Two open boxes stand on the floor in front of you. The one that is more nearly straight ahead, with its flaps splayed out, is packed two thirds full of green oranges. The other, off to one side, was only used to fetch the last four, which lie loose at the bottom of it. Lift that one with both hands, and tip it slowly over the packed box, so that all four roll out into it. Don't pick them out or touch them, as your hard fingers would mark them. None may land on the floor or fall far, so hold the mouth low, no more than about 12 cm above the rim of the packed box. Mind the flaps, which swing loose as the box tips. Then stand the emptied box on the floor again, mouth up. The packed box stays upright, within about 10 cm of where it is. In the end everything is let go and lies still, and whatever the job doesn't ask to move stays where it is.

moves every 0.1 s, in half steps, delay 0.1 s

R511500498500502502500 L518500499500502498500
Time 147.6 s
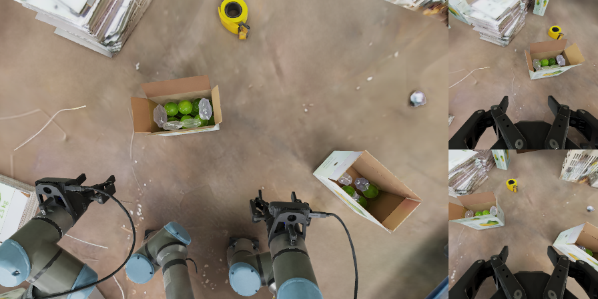C586 R525670222502587549600501494088 L395674233504589546600498495088

R521502494502504502500 L538502501498504498500
R538504491503506505500 L569504502499506496500
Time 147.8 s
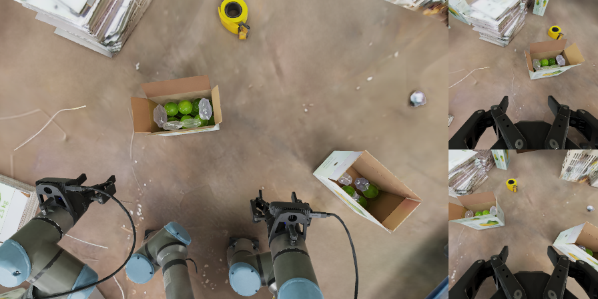C586 R527670221501587549600502493088 L398674233505589546600497494088

R545504488503508505500 L585506503497508495500
R562506483503510507500 L609508502497510491500
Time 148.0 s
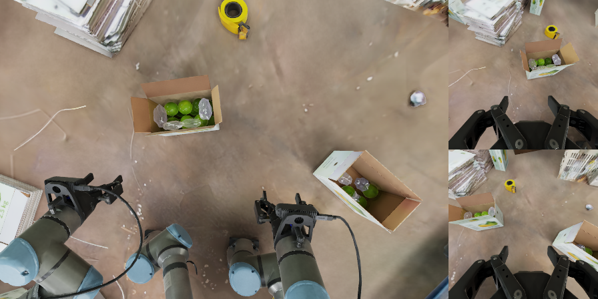C586 R531670220501586550600504491088 L405674233507589545600496492088

R571508480503512509500 L626508501497512491500
R581512478504512509500 L642510501497512491500
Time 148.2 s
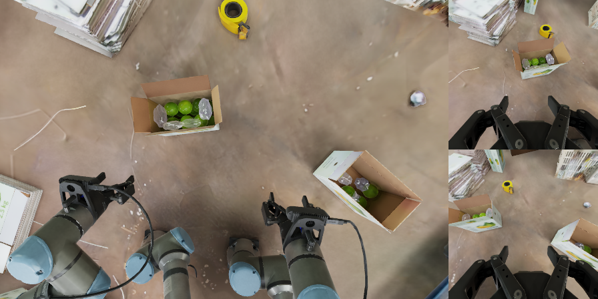C586 R537671218501586551599506488088 L416675233512589544599493489088

R583514479504512509500 L648512503497512491500
R586516477504512509500 L650516503496512491500
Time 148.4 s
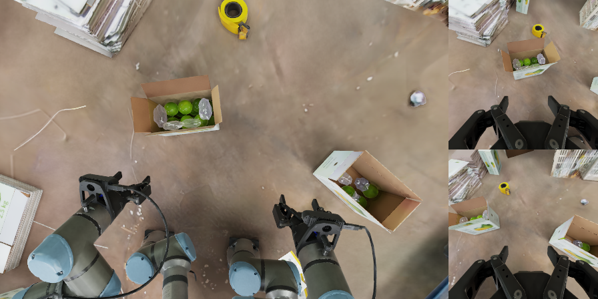C586 R546672216500585552598510483088 L432676233517589542598489484088

R586516477503514509500 L650516503498512489500
R586518477503514509500 L650518503497514491500
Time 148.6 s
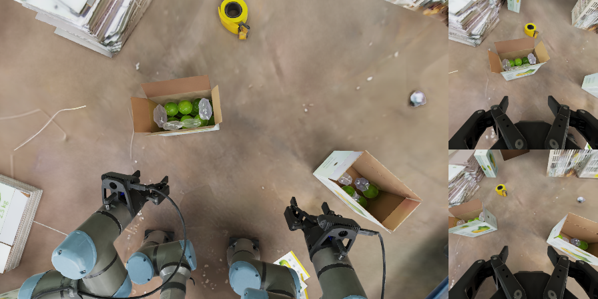C586 R552673214500585553597513480088 L442677233520589541597487481088

R586518477504514509500 L650516503498514489500
R588518475504512509500 L650518501496514491500
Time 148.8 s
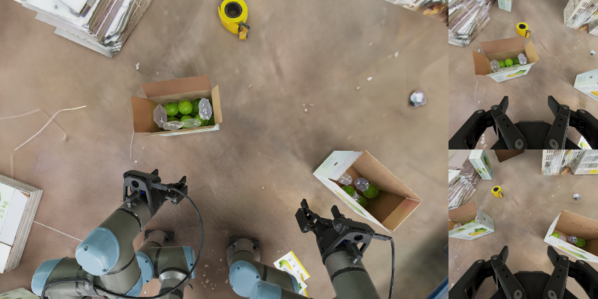C586 R560675212500584554596515476088 L456679233524589539596484477088

R586520475504512509500 L648516501496512489500
R587522477504512509500 L650518501497512491500
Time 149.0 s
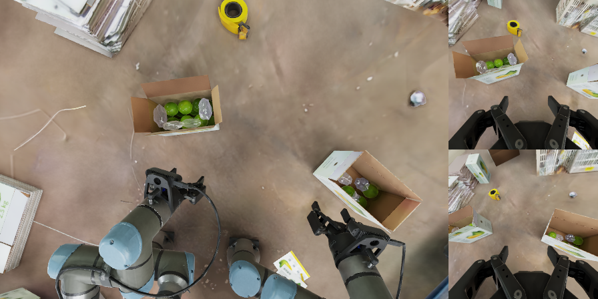C586 R567677210500584555594518472088 L469680233529588537594481473088

R587520477504514509500 L648520503497512491500
R587520477504514509500 L650520503497512491500
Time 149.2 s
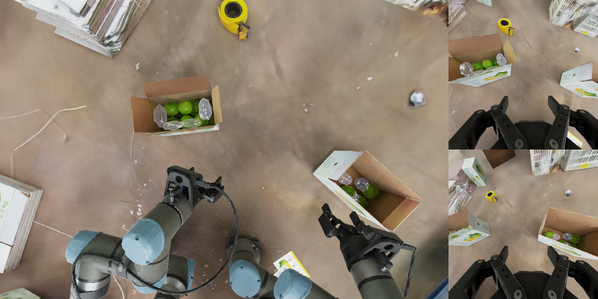C586 R575679208499583556592522469088 L483682234532588535593478470088

R588520475504514509500 L650520501496512491500
R588522475504512509500 L650520501498514489500
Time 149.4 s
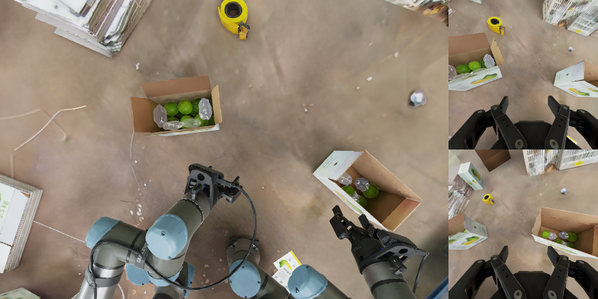C586 R585682205500582558590526464088 L500684234537587532590474466088

R590524476504512509500 L650522501498514489500
R588524475504512509500 L650524501498514489500
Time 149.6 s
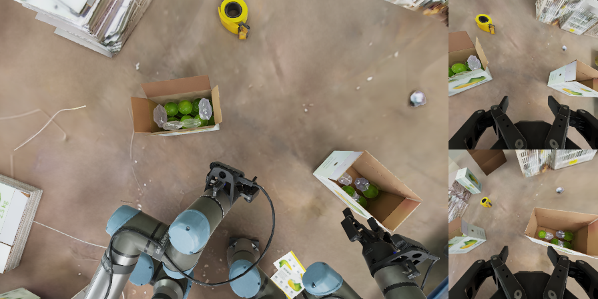C586 R591683203499581558588528462088 L510686234541586531588472463088

R590526476504514509500 L650524501496514491500
R588526475504514509500 L650524501496514489500
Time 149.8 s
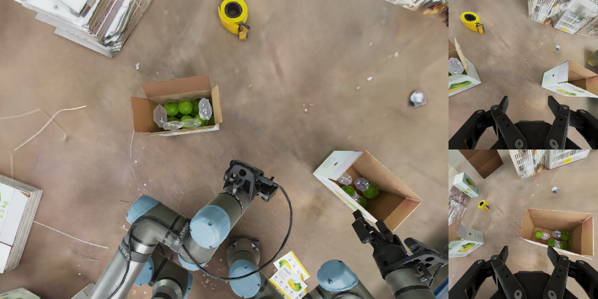C586 R599686201499580559586531459088 L523688234544585528586469459088

R589528478504514509500 L648526501496514489500
R588530475504514509500 L651528499496514489500
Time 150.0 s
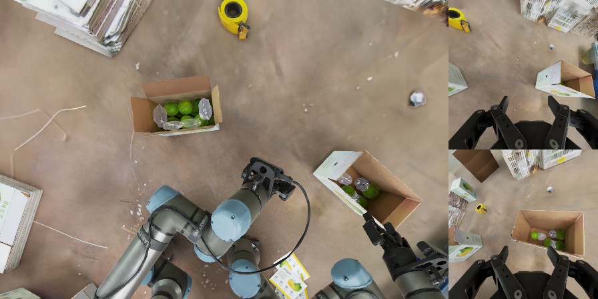C586 R607688199500580561583534455088 L536690234548584525583465456088

R590530476504516509500 L651528499496516489500
R590532476506516511500 L651530499496516489500
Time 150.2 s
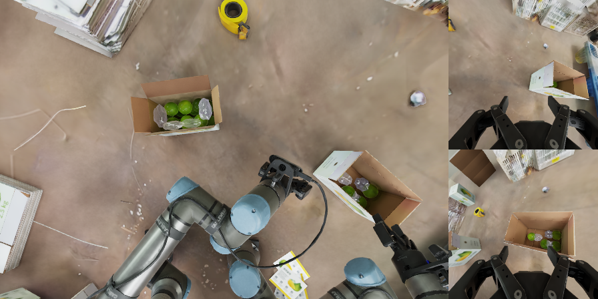C586 R617692196500579562579538451088 L553693234553582521579461452088

R590532476506516511500 L648530501496516489500
R588536475506516511500 L644532500496516489500
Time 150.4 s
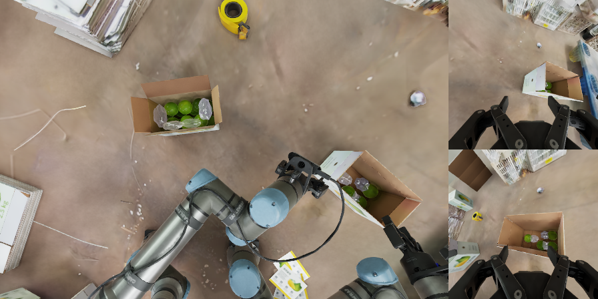C586 R625695194501577563574542448088 L566696234557581517575458448088

R584536477504518511500 L638532499496516487500
R573532481504516511500 L620530498496516487500
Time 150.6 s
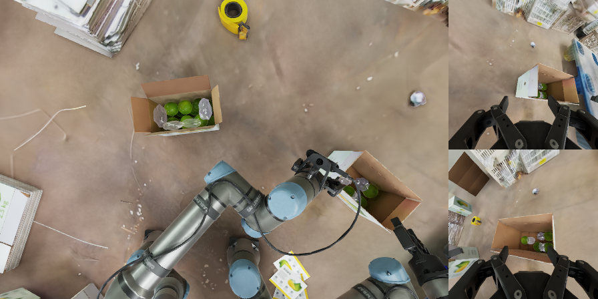C586 R632698192501577564570545445088 L579698234561578513570455445088

R564528483504514511500 L606526499496514489500
R549522487505510507500 L579520500497512491500
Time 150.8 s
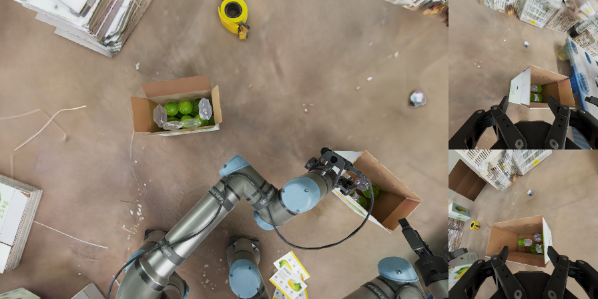C586 R636700191502576565567547443088 L586700234563577510567452443088

R541520489503510507500 L563518499497510493500
R521510494502506502500 L533510500499506496500
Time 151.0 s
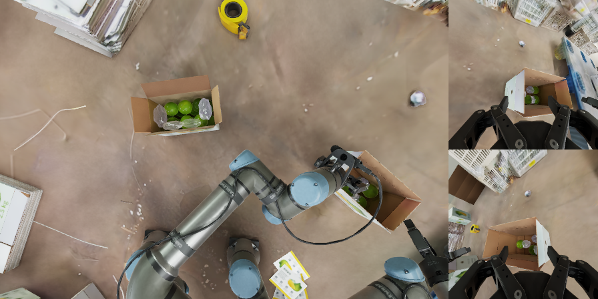C586 R641702189502575566564550441088 L592702234566575507564450441088

R509504497 L514506499
hold
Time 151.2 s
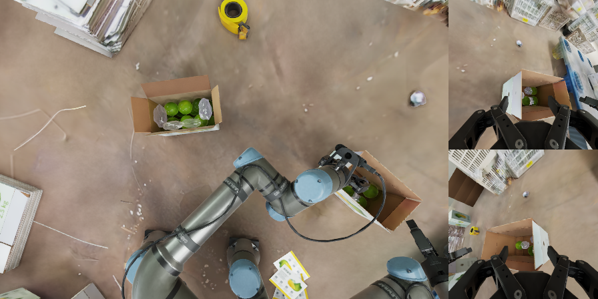C586 R641703189502575566563550441088 L593702234566575507563450441088

hold
hold
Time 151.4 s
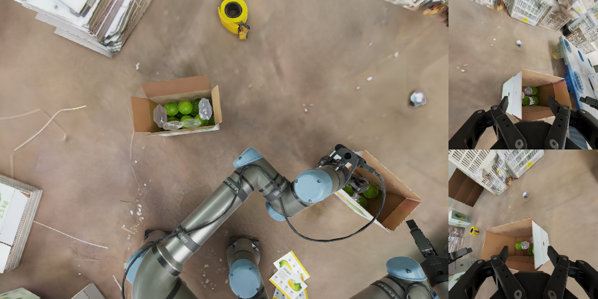C586 R641703189503575566563550441088 L593702234566575507563450441088

hold
R506512503 L503512505
R511524506 L506524511
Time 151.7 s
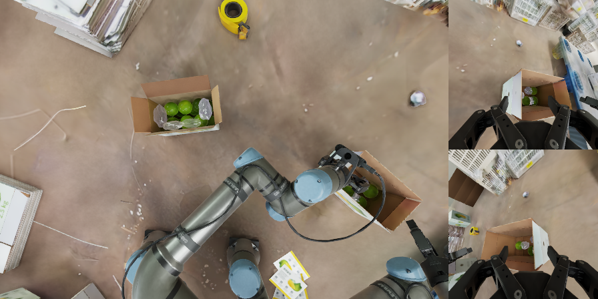C586 R642703189503575566563550441088 L594703234566575507563450441088

R523548510 L510548522
R526562513500498502500 L511564528
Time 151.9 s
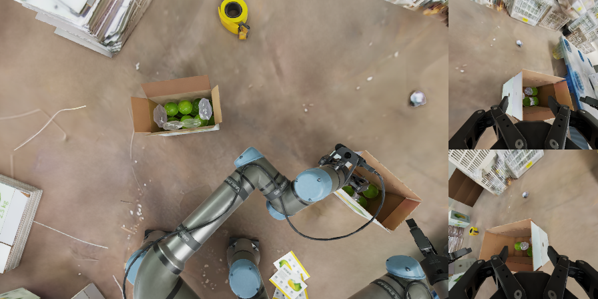C586 R643706190503575566563550441088 L594706235566575507563450441088

R532574516 L514574535498500502500
R532576516497498504500 L514576533
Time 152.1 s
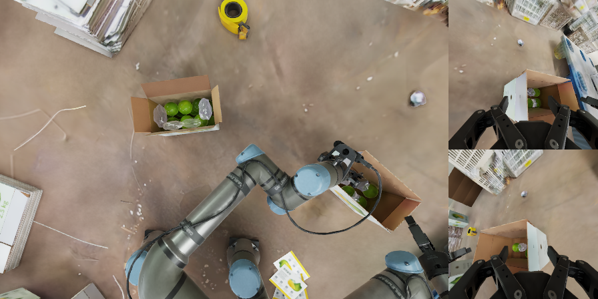C586 R646712191502575566563550441088 L595712238566575507563450441088

R530562512503500507481 L508564532492502497481
R526550505510500514481 L503550527488502490481
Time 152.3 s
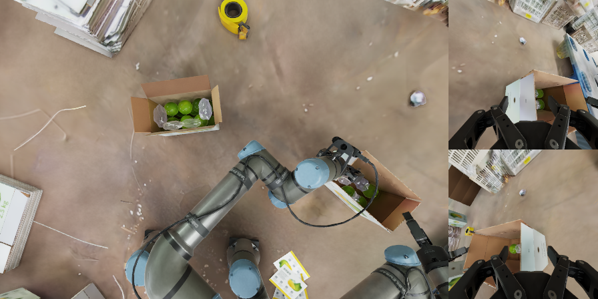C586 R648719193501575566563551441087 L597718241566575505563449441087

R521530496526502523462 L492532523480498474462
R518520489535504529477 L486526520474494463478
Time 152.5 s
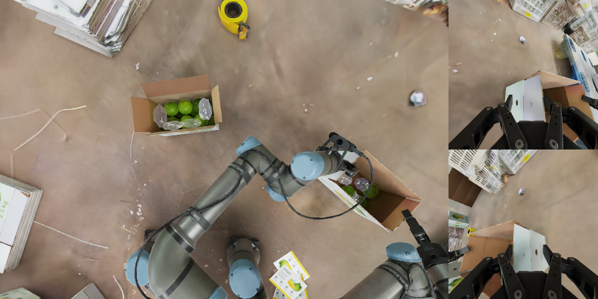C586 R650722193496571570559558444068 L597721243570571501559442444068

R514512488542512528460 L485516516475488457460
R512508492543516522475 L489510514477484457476
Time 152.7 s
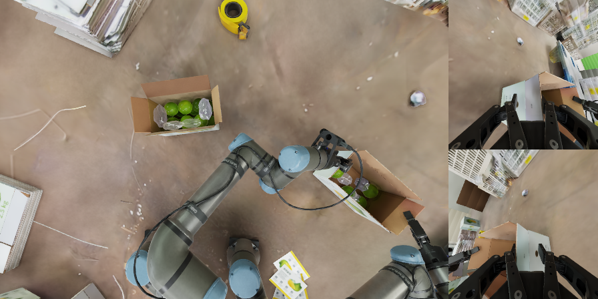C586 R652723191492558581550573453040 L595723245582558498550427453040

R507508495533514520460 L495508507482488466460
R505506497523506518468 L493508505482494474469
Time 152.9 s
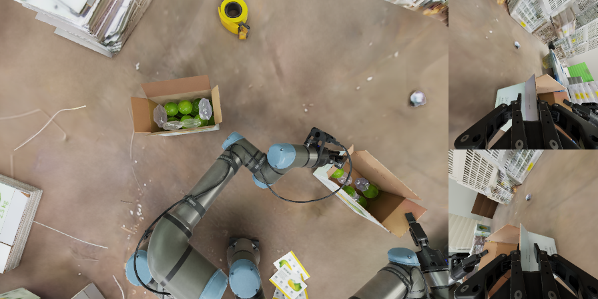C586 R652723191493550587545579458027 L594723245587550499545421458027

R502504498510500512473 L497506504490500488473
R502502498505500505488 L498504502495498495489
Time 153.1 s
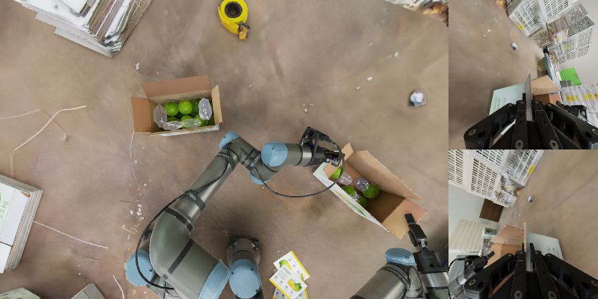C586 R653724191491546588541583461003 L594724246589545498541417462003

L503500496
L503500496
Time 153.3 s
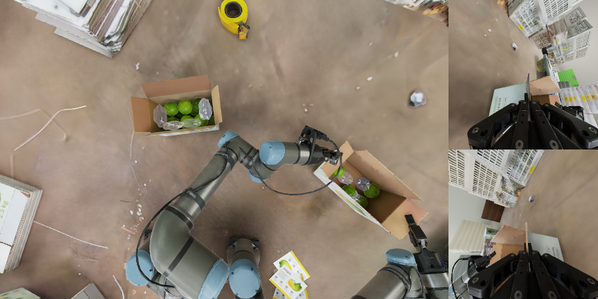C586 R653724191491545589541583462003 L594723246589545498541417462003

L503500496
L503500496
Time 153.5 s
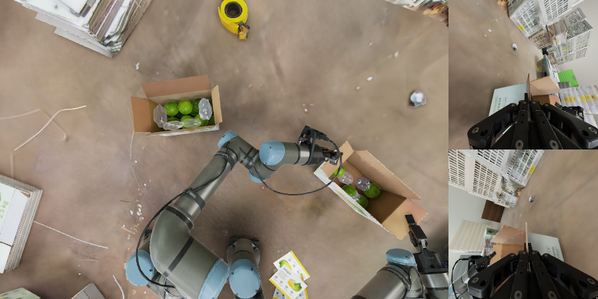C586 R653724191491545589541583462003 L594723246589545498541417462003

L503500496
L503500496
L503500496
L503500496
L503500496
L503500496
L503500496
R493484503 L496482497
R489466502 L492464499
R474432508500498502497 L475432502498500502498
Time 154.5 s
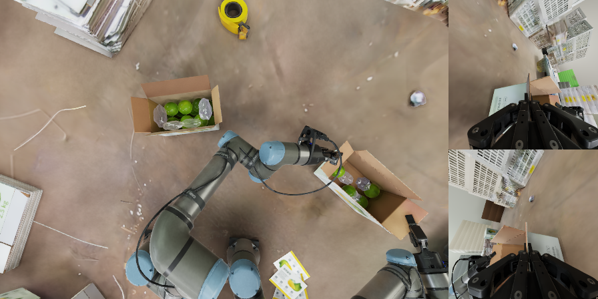C586 R652721190491545589540583461003 L593721246589545498541417462003

R465412512499496504497 L461412503496498501498
R449394525494490511497 L431396502487492504498
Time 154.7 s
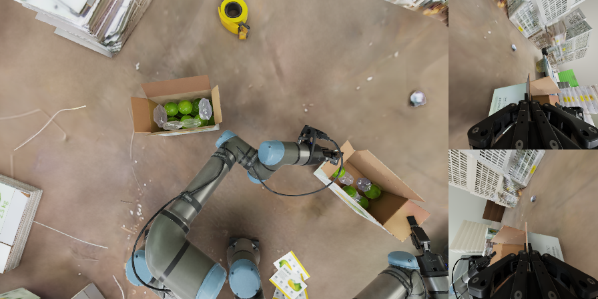C586 R649714191490546588540583462003 L590714247589546498542417463003

R439394532491486517497 L409394500481486505498
R423402543488480522497 L385402497475480506498
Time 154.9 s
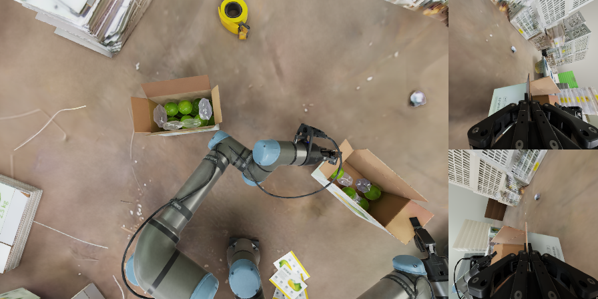C586 R644705194484548587537584461003 L582705247588547499545416470003

R416412546487480524497 L376412498473478505498
R407428552485478526497 L366428498471476505498
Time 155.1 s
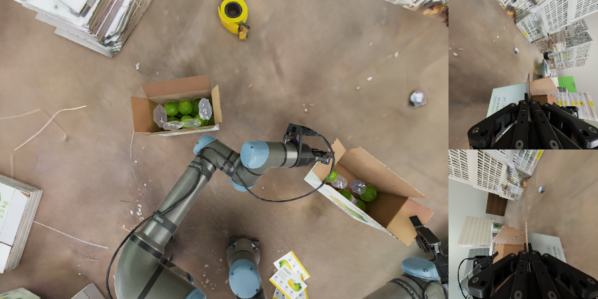C586 R637697198475549583533585460003 L571697247587549501548415480003

R403436553483480525497 L364436500470476507498
R396448556482480523497 L358448499469474504498
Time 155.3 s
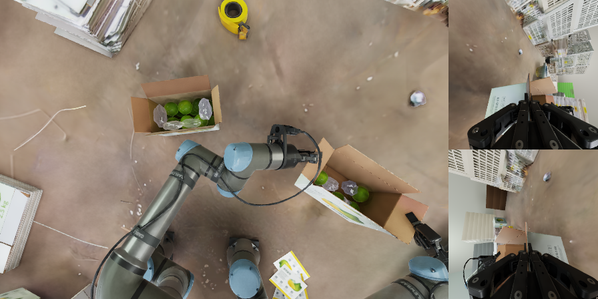C586 R626690204463551578527586456003 L556690247586551503552414495003

R392454558482480523497 L358454499469472504498
R388462559480480523497 L354462498469472501498
